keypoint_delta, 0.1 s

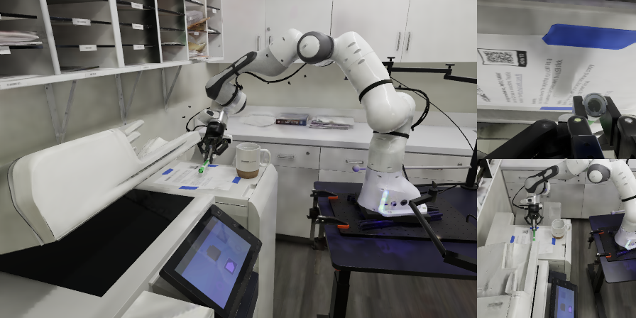R -121 430 1158, -15 61 -78, 98 1 -19, 18. Camera 454, 0 35 94, 100 1 0

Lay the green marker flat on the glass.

R507490496516501498481500504
